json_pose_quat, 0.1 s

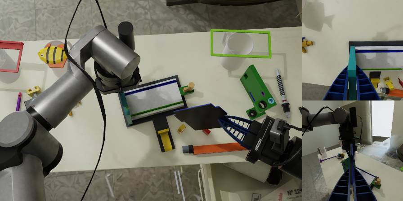R 344 -143 251, 47 88 -5, 87 -47 -14, 5. L 463 127 110, 0 -1 -100, 30 -96 1, 14. Camera 138 31 1125, 28 1 -96, 2 -100 0
{"right": {"position": [0.344, -0.143, 0.251], "rotation": [0.396, -0.647, -0.328, -0.564], "gripper": 0.005}, "left": {"position": [0.463, 0.127, 0.110], "rotation": [0.004, 0.989, 0.150, -0.002], "gripper": 0.014}}

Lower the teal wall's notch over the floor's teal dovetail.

{"right": {"rotation": [0.397, -0.646, -0.328, -0.564], "gripper": 0.000}, "left": {"position": [0.463, 0.125, 0.105], "rotation": [0.003, 0.989, 0.146, -0.001], "gripper": 0.000}}
